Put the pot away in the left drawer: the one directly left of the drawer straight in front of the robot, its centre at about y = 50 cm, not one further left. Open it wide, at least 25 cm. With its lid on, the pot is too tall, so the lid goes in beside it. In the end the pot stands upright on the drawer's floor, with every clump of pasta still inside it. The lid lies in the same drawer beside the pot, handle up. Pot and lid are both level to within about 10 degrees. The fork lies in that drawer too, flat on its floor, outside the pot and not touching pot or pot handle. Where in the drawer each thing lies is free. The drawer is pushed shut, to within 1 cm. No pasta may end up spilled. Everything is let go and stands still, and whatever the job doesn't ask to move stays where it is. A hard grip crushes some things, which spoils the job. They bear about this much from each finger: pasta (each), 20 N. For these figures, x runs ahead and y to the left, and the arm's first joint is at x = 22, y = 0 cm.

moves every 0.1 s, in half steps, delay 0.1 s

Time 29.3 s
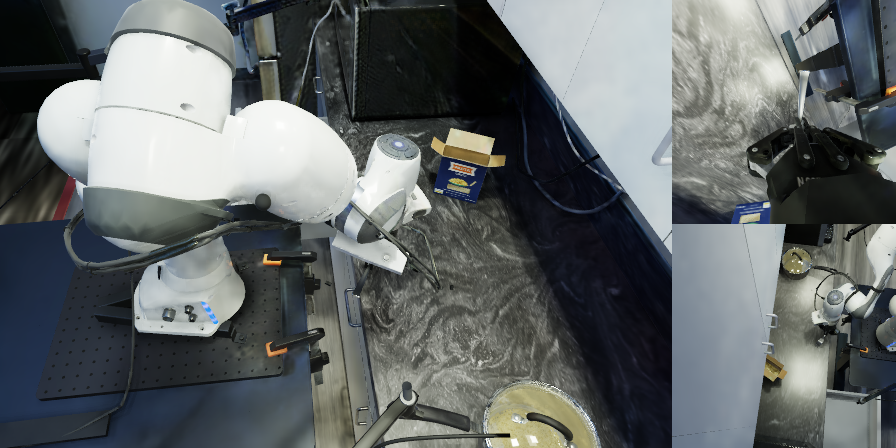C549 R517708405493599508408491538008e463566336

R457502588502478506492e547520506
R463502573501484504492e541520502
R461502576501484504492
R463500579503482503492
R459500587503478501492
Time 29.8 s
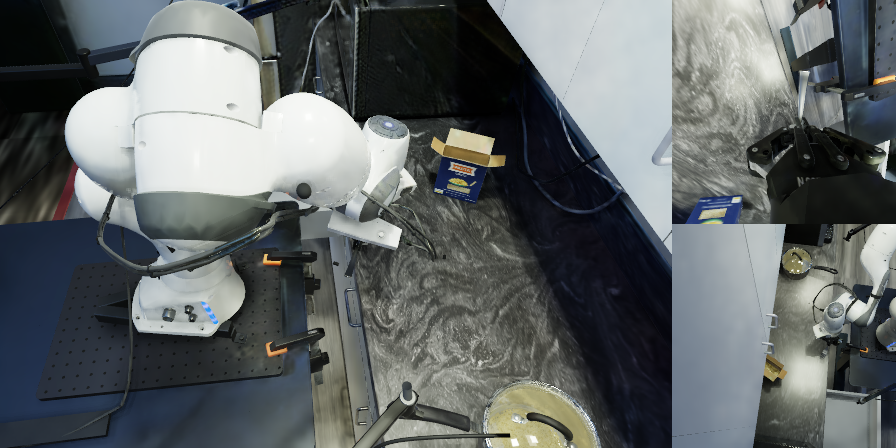C549 R511709419489599508404487524008e470568339

R468502571501484502492
R469504573500484500492
R470506575500484500492
R467506584501482502492
R474506569500486500492
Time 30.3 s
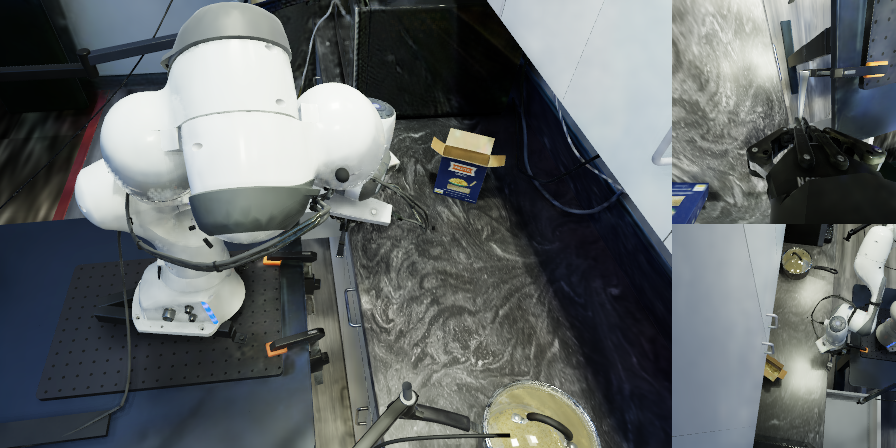C549 R503709433486599507402485510008e479571343

R473508572500486500492
R471510574500486500492
R466512582502484499492
R474510569502488499492
R473514573500490500492
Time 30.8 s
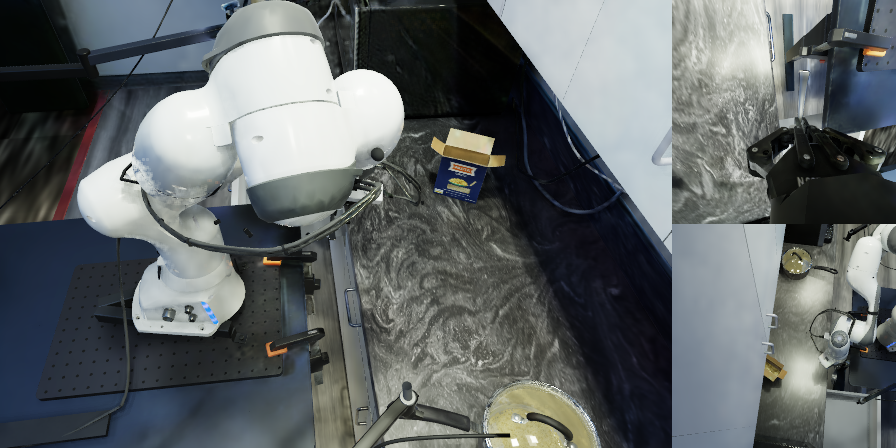C549 R496710446483598506401483498008e488574351

R472516576500490500492
R467520584500488500492
R473516572502490499492
R471520572502490499492
R471524574502490499492
